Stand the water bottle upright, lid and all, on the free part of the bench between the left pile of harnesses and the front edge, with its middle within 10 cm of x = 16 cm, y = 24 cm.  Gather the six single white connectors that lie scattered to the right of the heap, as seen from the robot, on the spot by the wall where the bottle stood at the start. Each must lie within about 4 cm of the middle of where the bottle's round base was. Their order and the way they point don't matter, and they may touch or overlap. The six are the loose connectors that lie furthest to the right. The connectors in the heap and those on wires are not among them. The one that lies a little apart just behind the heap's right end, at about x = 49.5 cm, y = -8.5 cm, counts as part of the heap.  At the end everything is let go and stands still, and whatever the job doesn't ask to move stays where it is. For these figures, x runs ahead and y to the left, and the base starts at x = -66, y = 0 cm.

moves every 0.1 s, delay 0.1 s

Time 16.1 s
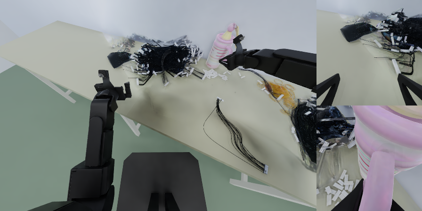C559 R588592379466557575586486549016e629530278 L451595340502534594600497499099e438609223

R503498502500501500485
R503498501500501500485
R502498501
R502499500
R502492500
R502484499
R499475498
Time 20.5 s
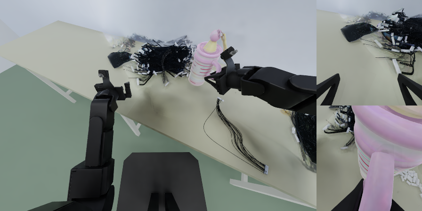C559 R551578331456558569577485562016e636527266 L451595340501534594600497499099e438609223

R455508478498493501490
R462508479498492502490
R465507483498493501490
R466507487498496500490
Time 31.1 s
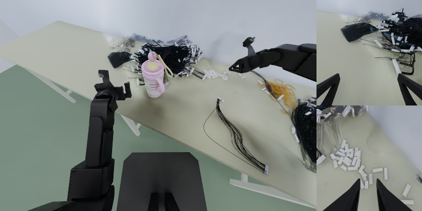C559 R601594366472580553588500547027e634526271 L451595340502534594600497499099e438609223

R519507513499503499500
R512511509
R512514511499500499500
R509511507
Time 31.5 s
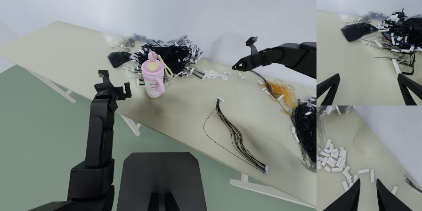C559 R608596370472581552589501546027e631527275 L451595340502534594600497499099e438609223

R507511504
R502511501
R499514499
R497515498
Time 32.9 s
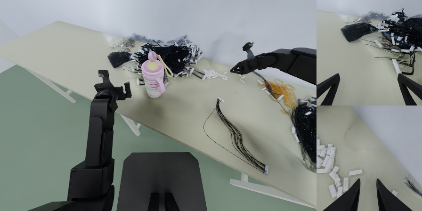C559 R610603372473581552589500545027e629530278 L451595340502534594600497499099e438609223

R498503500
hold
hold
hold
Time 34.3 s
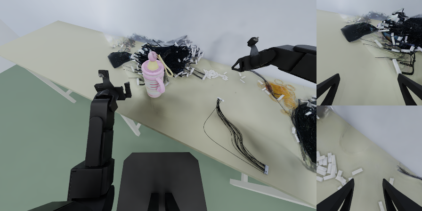C559 R610596369490581558598498520048e633527273 L451595340502534594600497499099e438609223

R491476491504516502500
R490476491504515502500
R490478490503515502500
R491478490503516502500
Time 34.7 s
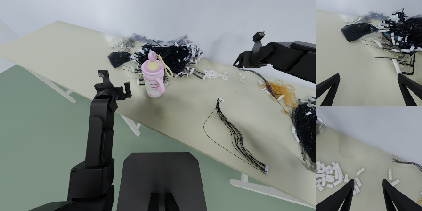C559 R608589367506579561600498493048e634526271 L451595340502534594600497499099e438609223

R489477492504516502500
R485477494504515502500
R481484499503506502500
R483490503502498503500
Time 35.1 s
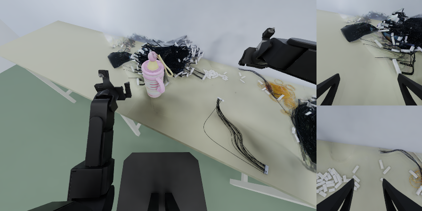C559 R609584362522577560595497468048e633527272 L451595340502534594600497499099e438609223

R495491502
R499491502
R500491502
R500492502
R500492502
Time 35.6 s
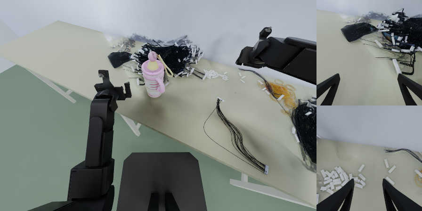C559 R606583362520577560595499469048e633527273 L451595340502534594600497499099e438609223

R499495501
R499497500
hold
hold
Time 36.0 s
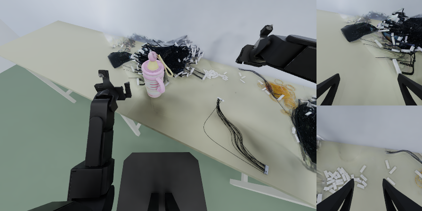C559 R605582363520577561595500469048e633527273 L451595340502534594600497499099e438609223

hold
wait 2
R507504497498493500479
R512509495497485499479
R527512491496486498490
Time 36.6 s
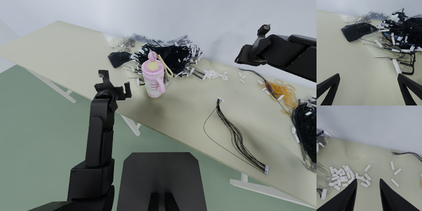C559 R602582363511577563598502481032e634526271 L451595340501534594600497499099e438609223

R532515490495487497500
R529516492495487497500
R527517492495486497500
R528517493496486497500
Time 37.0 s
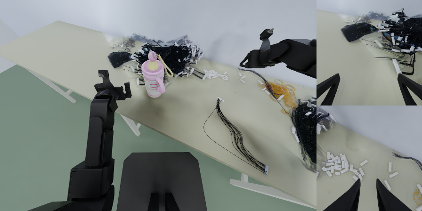C559 R608585360495580560600501507027e638523264 L451595340502534594600497499099e438609223

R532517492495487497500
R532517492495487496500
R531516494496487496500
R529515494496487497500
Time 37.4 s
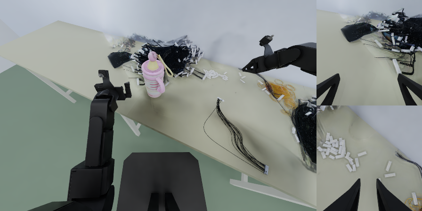C559 R613590357481583553594500533027e639522262 L451595340502534594600497499099e438609223

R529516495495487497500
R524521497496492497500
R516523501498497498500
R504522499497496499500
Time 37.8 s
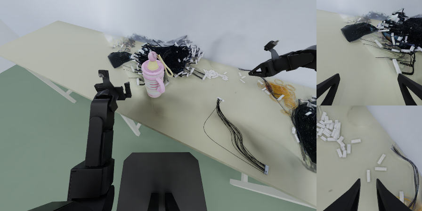C559 R623594355475585547588499548027e638522263 L451595340502534594600497499099e438609223

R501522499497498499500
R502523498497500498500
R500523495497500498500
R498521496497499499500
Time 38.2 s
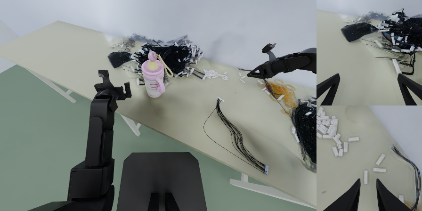C559 R623597356474585546587499550027e637523265 L451595340502534594600497499099e438609223

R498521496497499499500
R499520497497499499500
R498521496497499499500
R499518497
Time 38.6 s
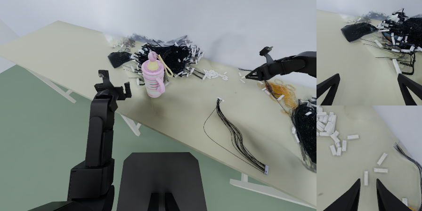C559 R623600356473585546586500550027e637524266 L451595340502534594600497499099e438609223

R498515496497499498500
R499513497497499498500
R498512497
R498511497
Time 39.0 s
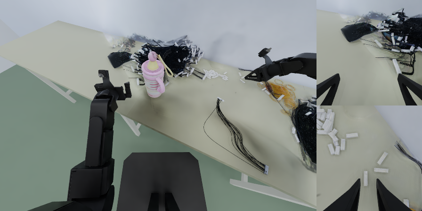C559 R623602356474585546586500550027e636525267 L451595340502534594600497499099e438609223

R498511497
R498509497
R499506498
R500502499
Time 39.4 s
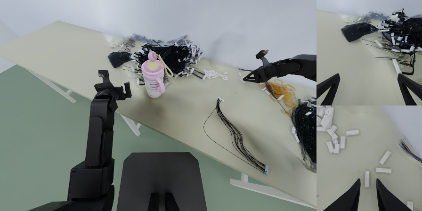C559 R623604355474586544586500551027e636526268 L451595340502534594600497499099e438609223

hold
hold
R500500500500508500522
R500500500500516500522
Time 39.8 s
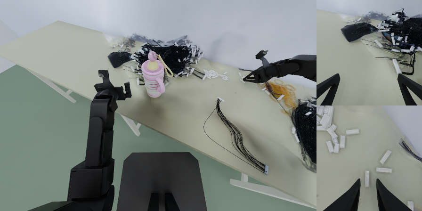C559 R624605356477586545588499548032e636526267 L451595340502534594600497499099e438609223

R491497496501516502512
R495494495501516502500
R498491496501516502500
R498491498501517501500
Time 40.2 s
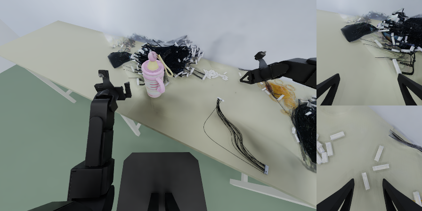C559 R624606356489587548597499524048e637527266 L451595340502534594600497499099e438609223

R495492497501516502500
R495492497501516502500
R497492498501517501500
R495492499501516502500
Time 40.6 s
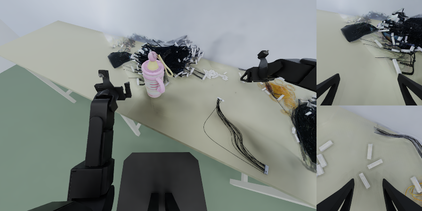C559 R625605356504587550600498496048e637527265 L451595340502534594600497499099e438609223

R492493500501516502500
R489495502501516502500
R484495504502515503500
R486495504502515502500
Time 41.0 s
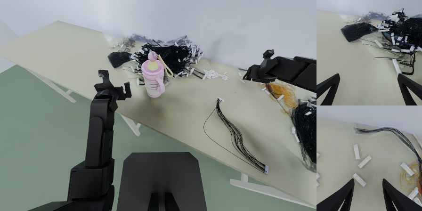C559 R626604355518587547595498468048e636528267 L451595340502534594600497499099e438609223

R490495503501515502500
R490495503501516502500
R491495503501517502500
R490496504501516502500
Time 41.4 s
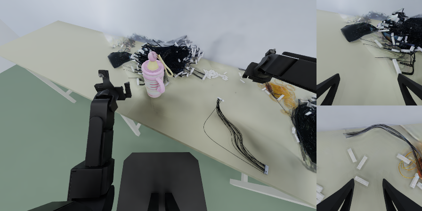C559 R625603354530586541583498444048e633532272 L451595340502534594600497499099e438609223

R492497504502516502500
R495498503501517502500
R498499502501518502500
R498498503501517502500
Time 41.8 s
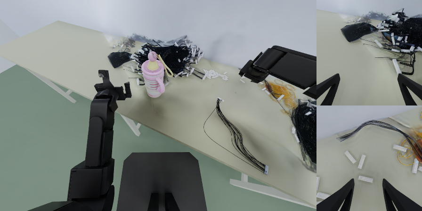C559 R624602355539586533567499426048e629536277 L451595340502534594600497499099e438609223

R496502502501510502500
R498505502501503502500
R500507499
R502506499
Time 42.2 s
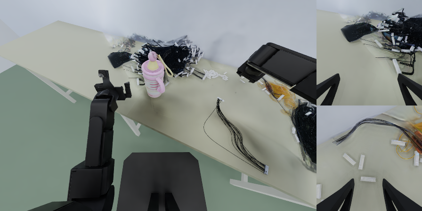C559 R623604355542586529558499418048e626540280 L451595340502534594600497499099e438609223

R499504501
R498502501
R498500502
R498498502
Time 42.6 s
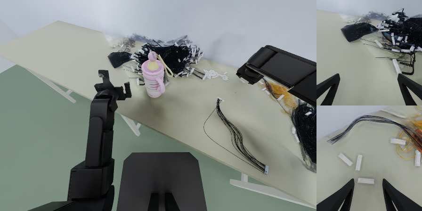C559 R623605355542586529557499418048e625541279 L451595340502534594600497499099e438609223

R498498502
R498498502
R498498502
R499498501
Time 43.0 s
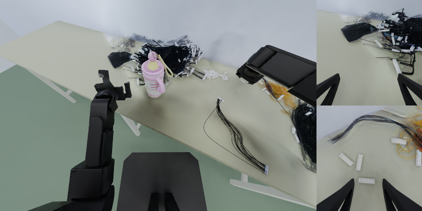C559 R623605355542586529557500418048e625541279 L451595340502534594600497499099e438609223

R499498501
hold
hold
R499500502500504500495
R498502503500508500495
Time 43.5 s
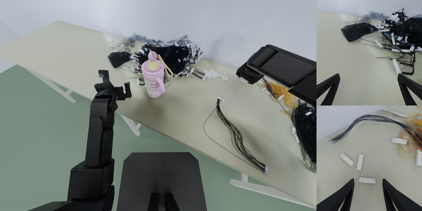C559 R623605355542586529556500417047e625542280 L451595340502534594600497499099e438609223

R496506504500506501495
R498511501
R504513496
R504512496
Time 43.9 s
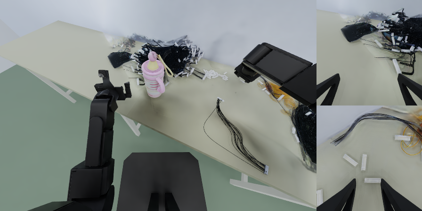C559 R622607357543586527551501414042e622544282 L451595340502534594600497499099e438609223

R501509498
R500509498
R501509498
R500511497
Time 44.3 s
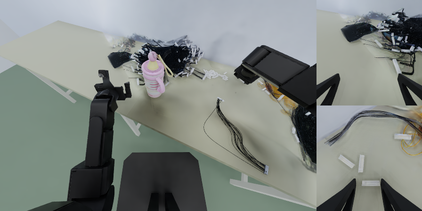C559 R622608357543586527551501414042e622546281 L451595340502534594600497499099e438609223

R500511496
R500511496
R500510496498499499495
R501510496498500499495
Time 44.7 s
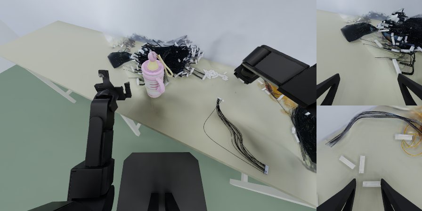C559 R622608357542586527550502414041e622546281 L451595340502534594600497499099e438609223

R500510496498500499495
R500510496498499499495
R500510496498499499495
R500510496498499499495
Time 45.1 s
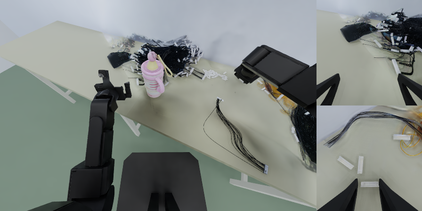C559 R622608357543586527550502413035e622546281 L451595340502534594600497499099e438609223

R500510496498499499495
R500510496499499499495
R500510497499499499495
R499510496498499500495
